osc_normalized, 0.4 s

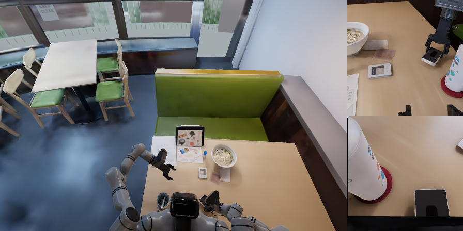R 181 -203 39, 26 22 -94, 64 -77 0, 60. L 341 63 157, -16 -69 -71, -97 23 -1, 64. Camera -73 56 1288, 65 2 -76, 6 -100 2

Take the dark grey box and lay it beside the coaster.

[-0.028, -0.024, -0.040, -0.001, -0.003, -0.028, 0.42, 0.000, 0.000, 0.000, 0.000, 0.000, 0.000, -1.00]
